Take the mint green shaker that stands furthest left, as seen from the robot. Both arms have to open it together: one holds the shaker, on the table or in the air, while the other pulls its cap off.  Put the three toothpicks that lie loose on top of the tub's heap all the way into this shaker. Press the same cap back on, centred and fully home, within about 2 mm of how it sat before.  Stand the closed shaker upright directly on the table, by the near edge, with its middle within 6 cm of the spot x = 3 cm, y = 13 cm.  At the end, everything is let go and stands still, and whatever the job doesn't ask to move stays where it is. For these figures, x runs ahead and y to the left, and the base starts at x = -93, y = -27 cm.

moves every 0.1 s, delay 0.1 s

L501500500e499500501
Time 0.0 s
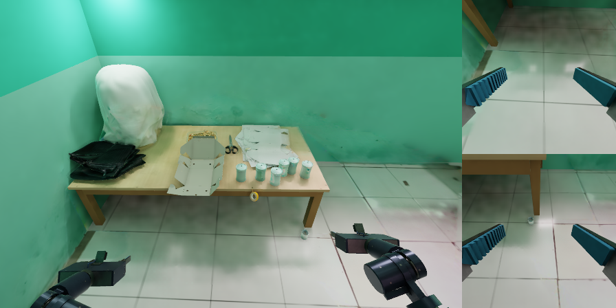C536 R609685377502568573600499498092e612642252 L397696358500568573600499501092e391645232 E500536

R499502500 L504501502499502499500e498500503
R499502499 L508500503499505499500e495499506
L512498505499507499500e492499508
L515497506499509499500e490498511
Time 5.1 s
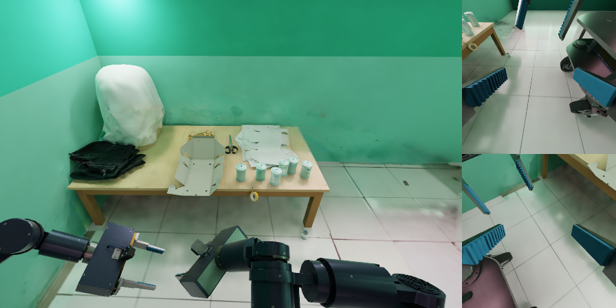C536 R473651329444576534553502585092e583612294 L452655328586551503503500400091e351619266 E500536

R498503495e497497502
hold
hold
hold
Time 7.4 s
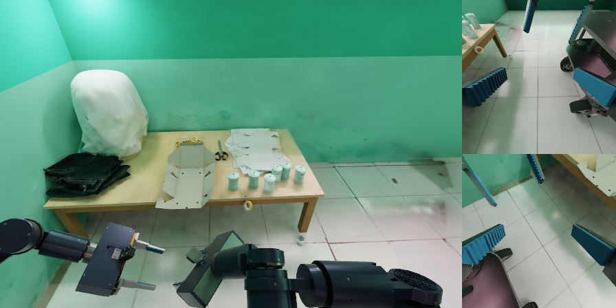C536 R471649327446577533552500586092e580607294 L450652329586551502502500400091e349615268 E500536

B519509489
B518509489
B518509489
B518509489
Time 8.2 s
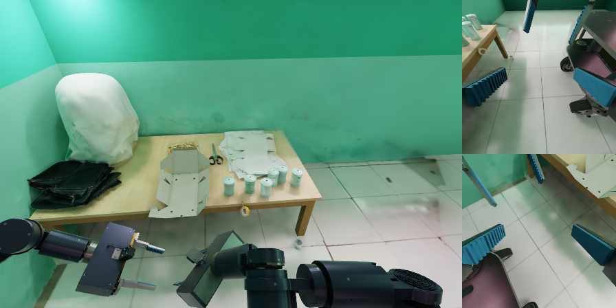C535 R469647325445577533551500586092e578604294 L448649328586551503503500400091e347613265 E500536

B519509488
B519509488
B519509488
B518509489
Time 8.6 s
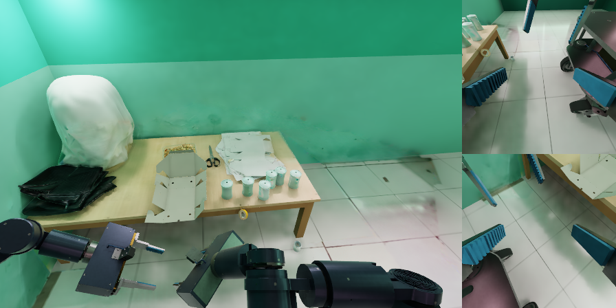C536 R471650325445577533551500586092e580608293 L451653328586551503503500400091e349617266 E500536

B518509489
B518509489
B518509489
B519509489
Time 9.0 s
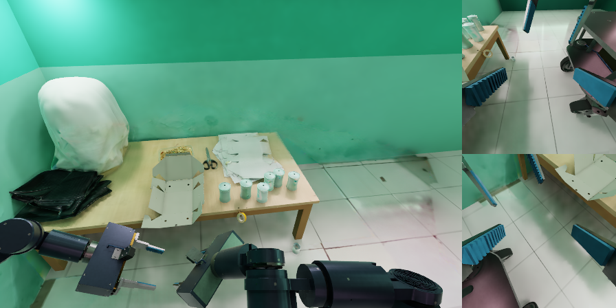C536 R471649325445577533551500586092e580607293 L450652327586551503503500400091e349615265 E500536

B519509489
B519509489
B519509489
B519509488
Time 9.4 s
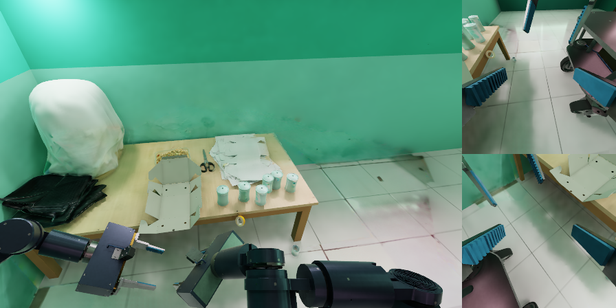C536 R473651325445577533551500586092e582608293 L452653327586551503503500400091e351617265 E500536

B518509489
B518509489
B518509489
B518509489
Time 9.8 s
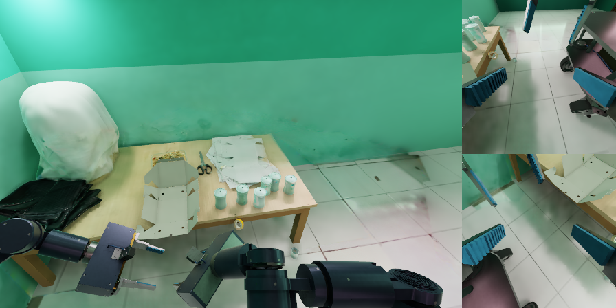C536 R468652325446577533552500585092e577610292 L447655327586551502502500400091e346619266 E500536

B519509489
B519509489
B519509489
B519509488
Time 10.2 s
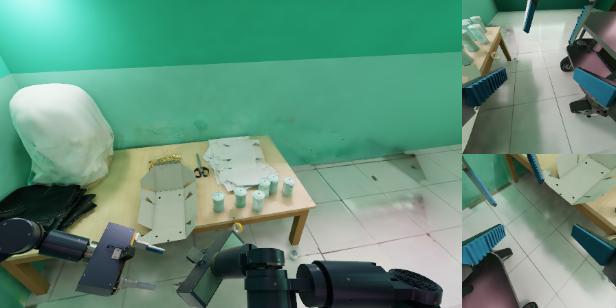C535 R472649331445577533551500586092e581606299 L451651333586551503503500400091e350615271 E500536

B518509488
B518509488
B518509489
B518509489
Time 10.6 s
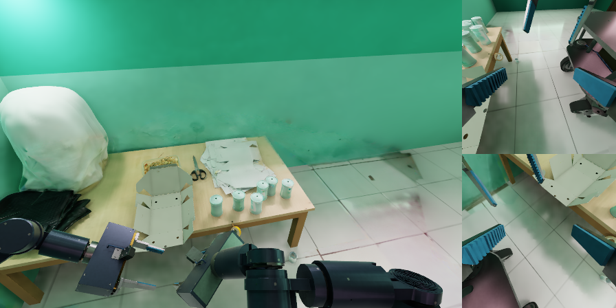C536 R467649327445577533551500586092e576607294 L446652329586551503503500400091e345616267 E500536

B518509489
B518509489
B519509489
B519509489
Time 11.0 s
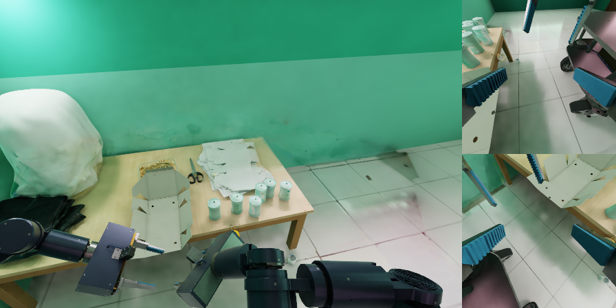C535 R468649325445577533551500586092e577607293 L448652327586551503503500400091e347615265 E500536

B519509489
B519510489
B518510489
B518509489
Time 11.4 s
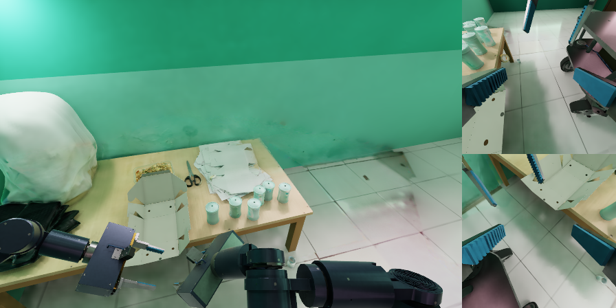C536 R472647323445577532551500586092e581605292 L452650325586551503504500400091e351613263 E500536

B518509488
B518509488
B518509488
B518509489
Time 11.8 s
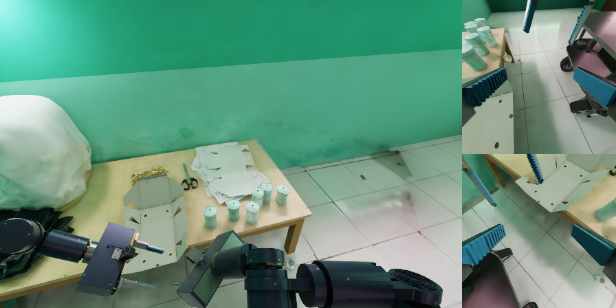C535 R472649330446577533552500586092e581607297 L452652332586551502503500400091e350615270 E500536

B518509489
B518509489
B519509489
B519509489
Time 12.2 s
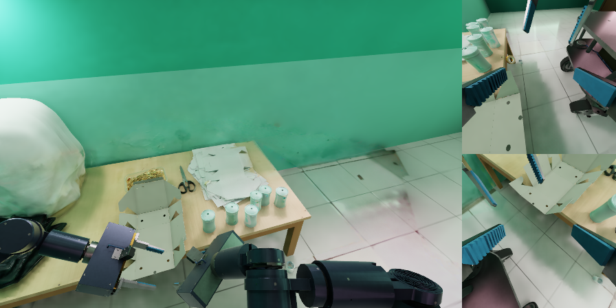C536 R469652325445577533551500586092e578610293 L448655327586551503503500400091e347618265 E500536

B519509489
B518510489
B518510489
B518510489
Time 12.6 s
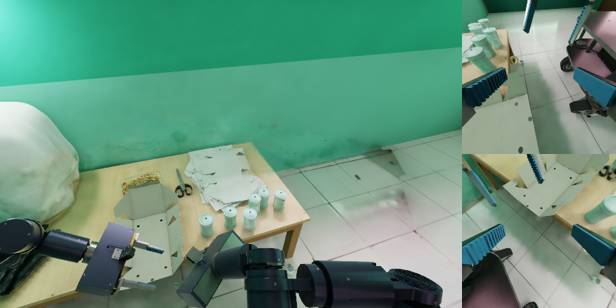C535 R472650325445577532550500587092e581607294 L451652327586551504504500400091e351616263 E500536

B518509489
B518509488
B518509488
B518509488
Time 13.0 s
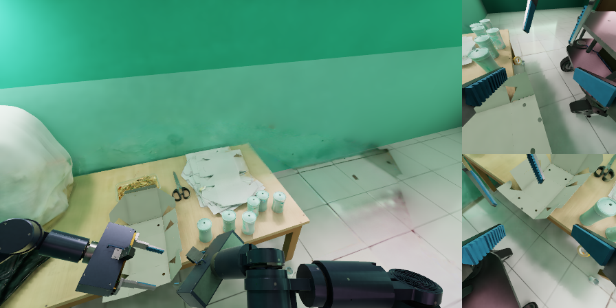C535 R472653330445577533551500586092e581611298 L452656333586551503503500400091e350619271 E500536

B519509489
B519509489
B519509489
B518509489
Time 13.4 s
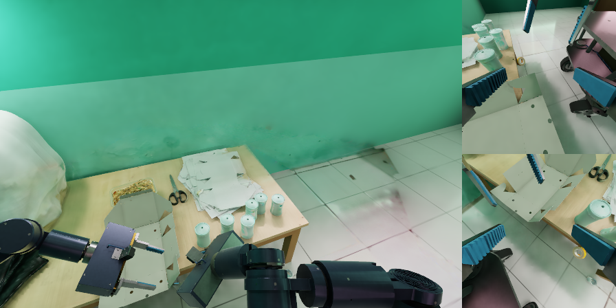C536 R472652325445577533551500586092e581610293 L451655327586551503503500400091e350618265 E500536

B518509489
B518509489
B518510489
B518510489
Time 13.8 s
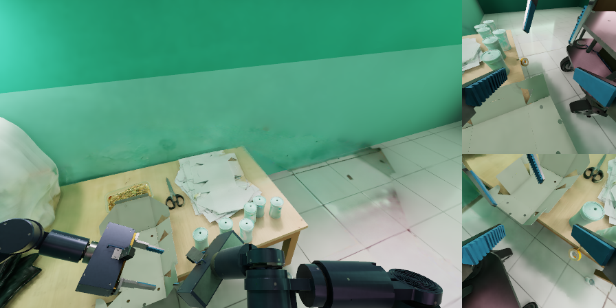C535 R472649326446577533552500586092e581607293 L451652328586551502502500400091e350615267 E500536

B518510489
B518509489
B518509488
B518509488
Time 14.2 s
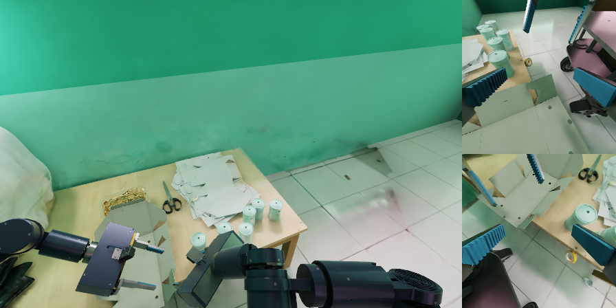C536 R473651325445577533551500586092e582609293 L453654328586551503503500400091e352617266 E500536

B518509488
B519509489
B519509489
B519509489
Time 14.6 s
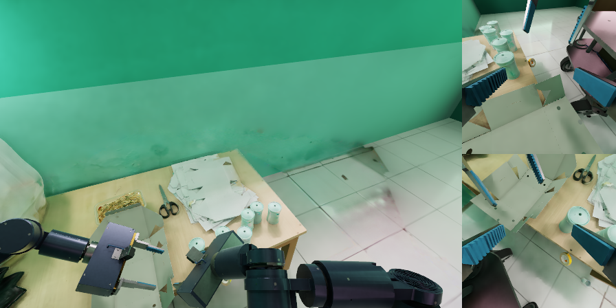C535 R472649326445577532550500586092e581607295 L451652328586551504504500400091e351615265 E500536

B518509489
B518509489
B518508489
B519508489
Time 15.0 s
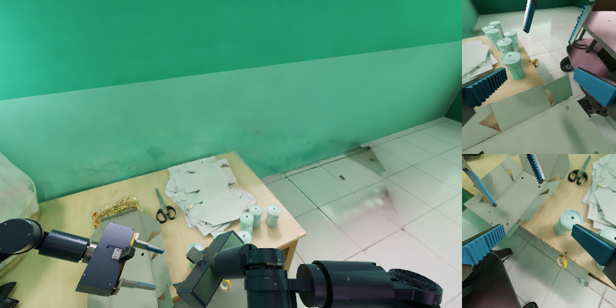C535 R471650326446577533551500586092e580608294 L451653328586551503503500400091e350616267 E500536

B519508489
B519508489
B519508489
B519508488
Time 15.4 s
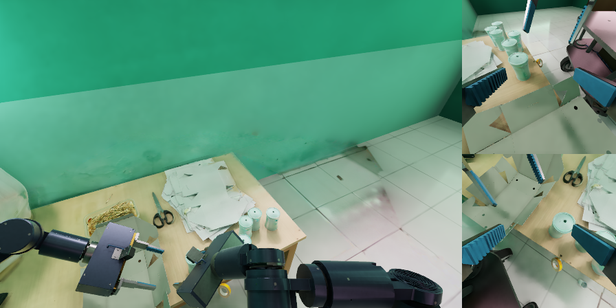C536 R473651329445577533551500586092e582609297 L452654331586551503503500400091e351617269 E500536

B519508488
B519507488
B519507489
B519507489
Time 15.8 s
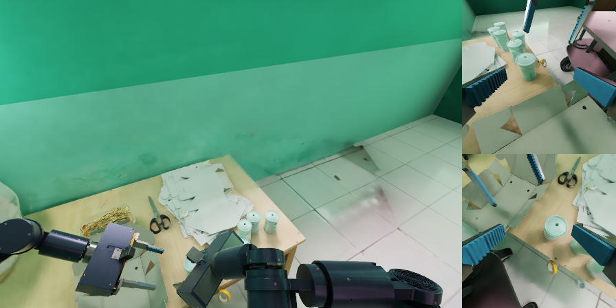C535 R469653323445577533551500586092e578610291 L448655325586551503503500400092e347619263 E500536

B519507489
B514506492
B510504495
B506502497
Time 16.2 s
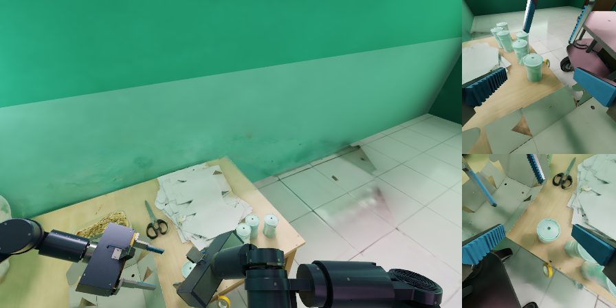C536 R469650324445577532551500586092e579608293 L449653326586551503504500400092e348616263 E500536

hold
hold
hold
hold
E640597
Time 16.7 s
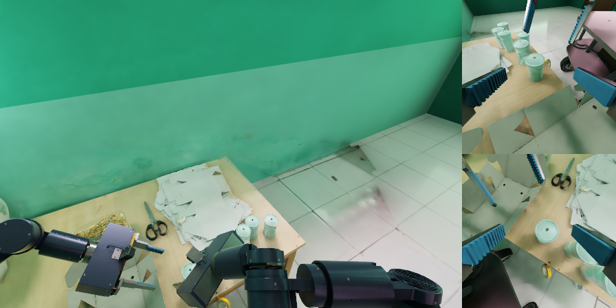C535 R471650325445577532551500586092e580608293 L450653327586551503504500400092e349616264 E503538

E640597
E598556
E531513
hold
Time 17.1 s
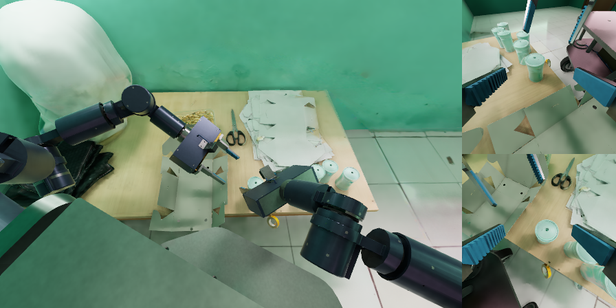C555 R515646326467577555586500552092e596604246 L498649337577551462456500410092e379613330 E528555

hold
L513514499499499500500e511508498
L542543491e537523492
L562562477e556532486
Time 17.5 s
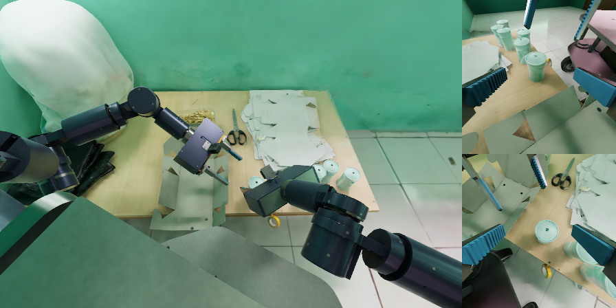C555 R515646326468577555586500551092e596604246 L503655337577551462456499410092e384615330 E528555

L553549473501501500500e548524486
L525520485e522510493
L506503497
hold
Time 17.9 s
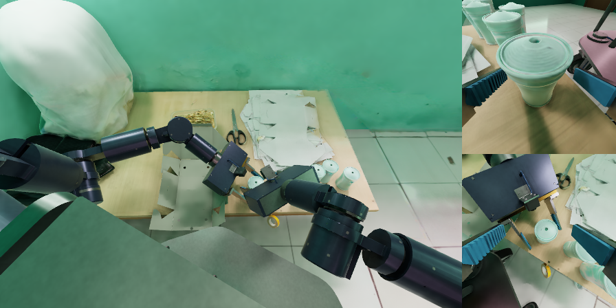C555 R515646326468577555586500551092e596604246 L519670329577551461455500411092e399623326 E528555

hold
hold
R500500499500500500478 L500501500500500500460
R500500499500500500478 L500500500500500500460
R500500500500500500492 L500500500500500500460
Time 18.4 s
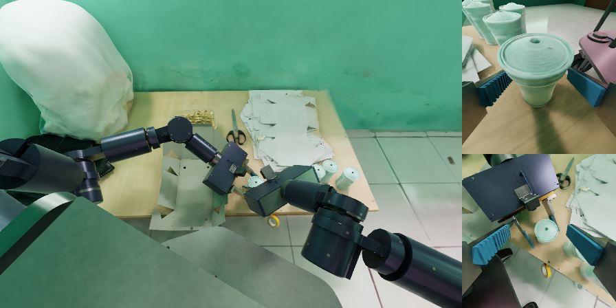C555 R515646326468577555586500551075e596604246 L519670329577551461455500411065e399623326 E528555

L500501500500500500460
L500500500500500500460
L500500500500500500460
L500500500500500500460
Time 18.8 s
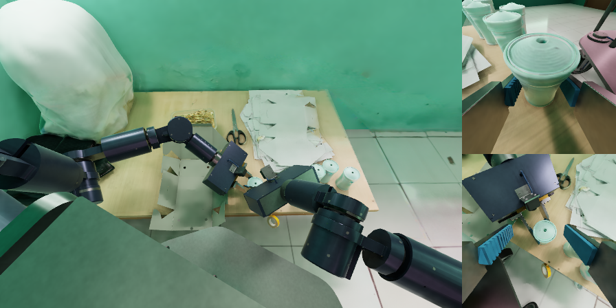C555 R515646326468577555586500551070e596604245 L519670329577551461455500411042e399623326 E528555

L500500500500500500460
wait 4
R500515506e497504498
R501543515e493511494
R502548515e492512493
R502525507e496506496
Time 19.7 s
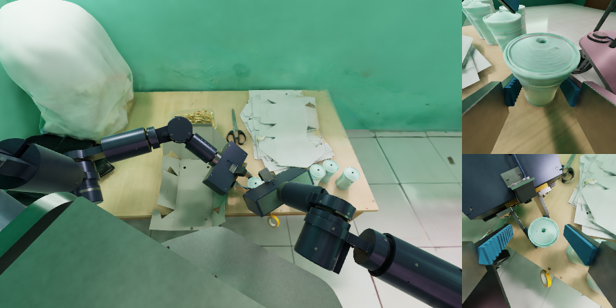C555 R515657329467577554586500551070e595606244 L519670329577551461455500411042e399623326 E528555

R500505501
hold
hold
hold
R500500501500500500488
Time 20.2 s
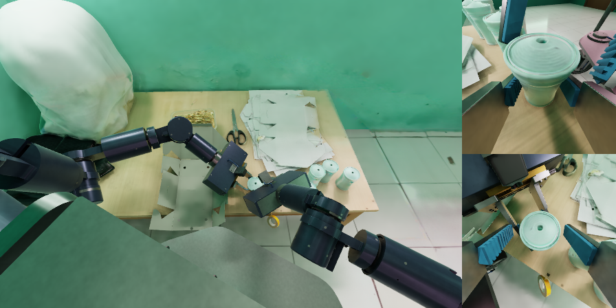C555 R516661330468577554586500551070e594607243 L519670329577551461455500411042e399623326 E528555

R500500502500500500488
R500500502500500500460
R500501501500500500460
R500500500500500500460
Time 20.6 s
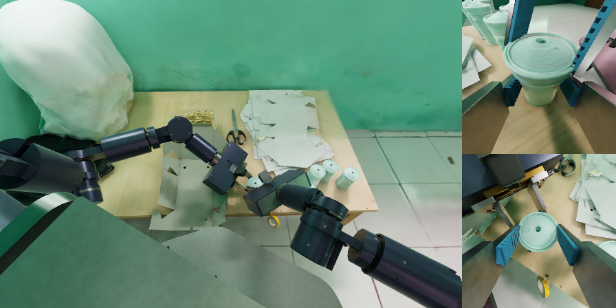C555 R516661331468577555586500551047e594607244 L519670329577551461455500411042e399623326 E528555

R500500500500500500460
R500500500500500500460
R500497500
R500494500
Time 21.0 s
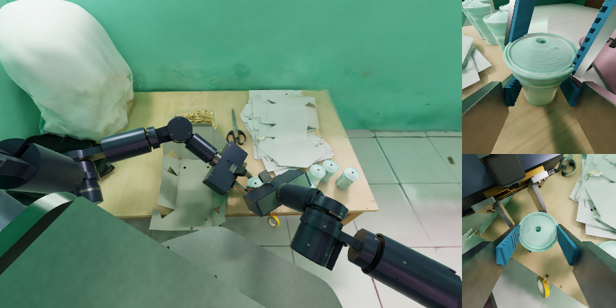C555 R516661331468577555586500551047e594607244 L519670329577551461455500411042e399623326 E528555

R500490501
R500487501
R505483497
R512481493
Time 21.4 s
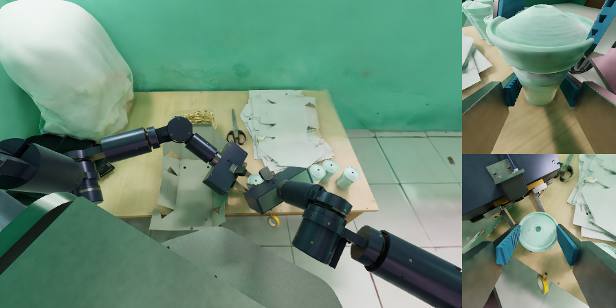C555 R516656331468577555586500551047e595606244 L519670329577551462455500411042e399623326 E528555

R523478487
R531475482
R536474481
R536474481
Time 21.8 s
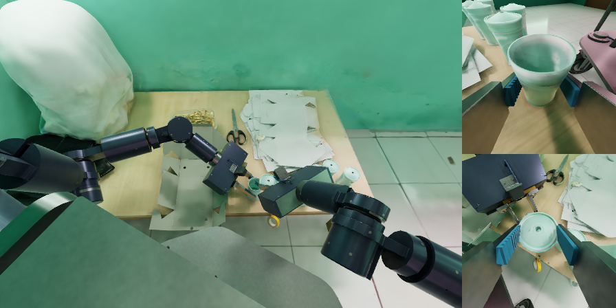C555 R526646325467577555586500552047e604605243 L519670329577551462455500411042e399623326 E528555

R528479485
R520485489
R511493495e504504495
R504498499e498505497
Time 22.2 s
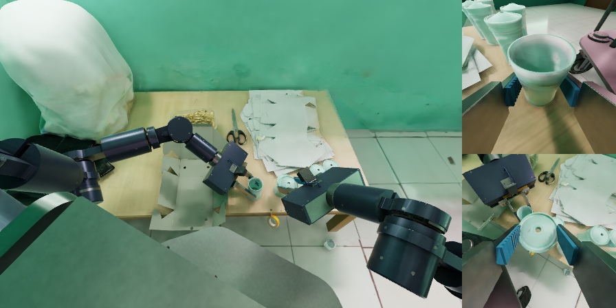C555 R536638319467577555586500551047e614603240 L519670329577551462455500411042e399623326 E528555

hold
hold
hold
L500500500500500500521
L500501500500500500521
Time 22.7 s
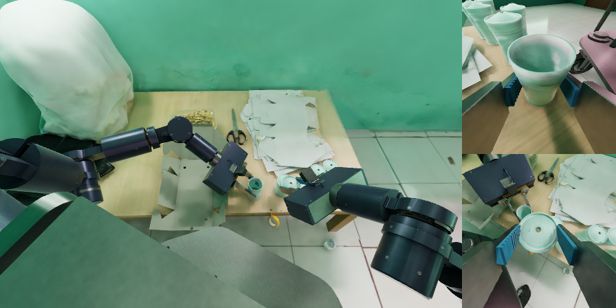C555 R536638319467577554586500551047e614604239 L519670329577551462455500411044e399623326 E528555

L500500500500500500516
hold
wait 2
L493491503
L487481507
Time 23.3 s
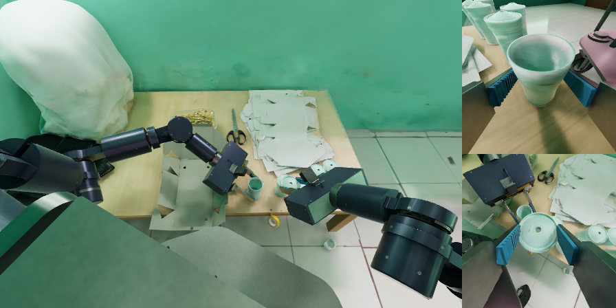C555 R537638319467577554586500551047e614604239 L519669330577551462455500411062e398622327 E528555

L480471514501499503500
L477464520502498507500
L478465527505497512487
L481466531507496515487
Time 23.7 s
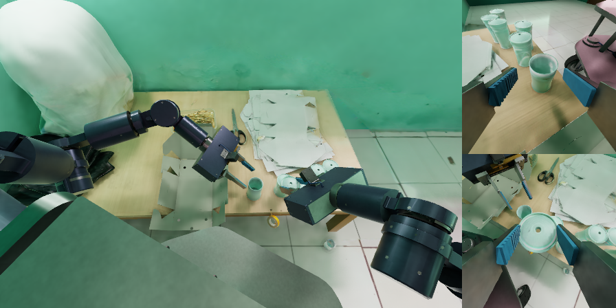C555 R536638319467577554586500551047e614604239 L511657336574558464458498409058e392615333 E528555

L482466533508496517487
L482466533508496517490
L482464533508496517488
L482464533508495517491
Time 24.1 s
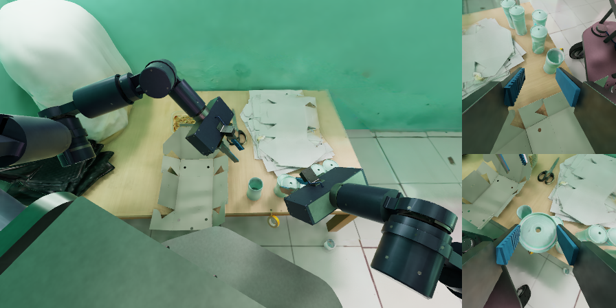C555 R536638319467577554586500551047e614604239 L503643349558577475464497407039e395600346 E528555

L482464533507495516488
L482464533507496516490
L486471526506497514492
L490477519505497510494
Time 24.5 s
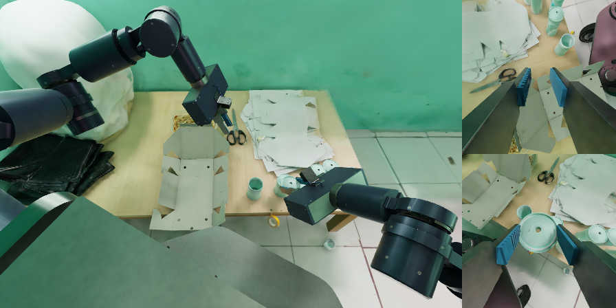C555 R537638319467577554586500551047e614604239 L495629363539591487472499404024e402583355 E528555

L495488510502498505500
L500496503
hold
hold
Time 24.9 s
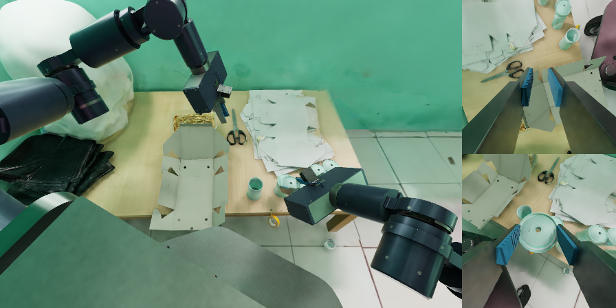C555 R536638319467577554586500551047e614604239 L493624367533594491474499403020e406577356 E528555

hold
L499503505501499501500e501501500
L496509521502496503500e505503499
L492517538503492505500e511507498
L485525549503488508500e515509497
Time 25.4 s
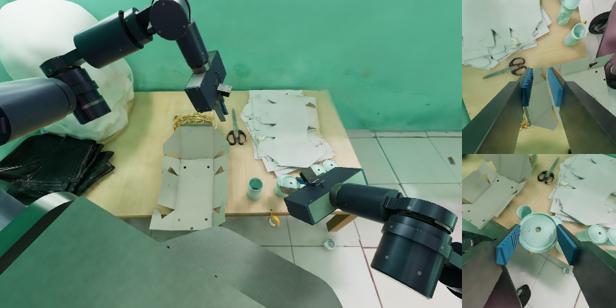C555 R537638319467577554586500551047e614604239 L492627373530595494478501402020e408577356 E528555

L476531551502487511500e518510497
L468535545501487513500e519511496
L464537535500488514500e518511495
L464534525499490514500e516509495
